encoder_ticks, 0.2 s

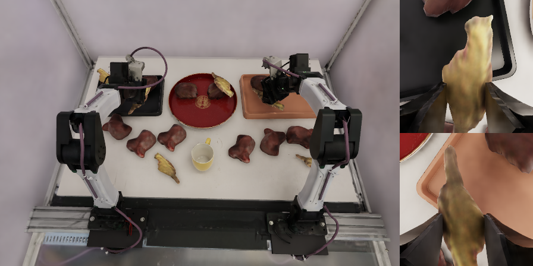R joints 2 111 88 -32 -25 -30, 471 -238 114, 50 43 -75, 64 -77 -2, 46. L joints -2 104 72 -14 6 7, 463 283 99, 66 -13 -74, -19 -98 0, 41. Camera -179 12 939, 50 2 -87, 3 -100 -1
2066,3316,3048,1679,1768,1707,46,2028,3232,2870,1892,2114,2132,41

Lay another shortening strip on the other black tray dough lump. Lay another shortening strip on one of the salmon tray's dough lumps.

2084,3400,3192,1653,1808,1754,44,2051,3337,3032,1829,2232,2245,40
